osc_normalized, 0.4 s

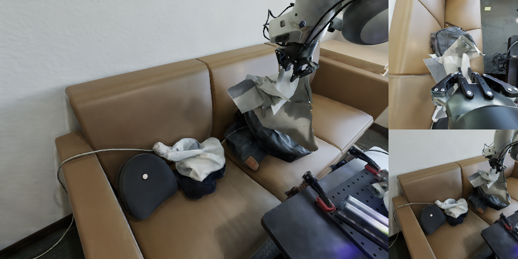R 452 6 501, 22 -44 -87, -97 -17 -16, 25. Camera 99 570 754, 64 -38 -66, -47 -88 5

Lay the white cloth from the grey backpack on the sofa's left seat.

[-0.123, 0.229, -0.140, -0.122, -0.009, 0.084, 1.00]
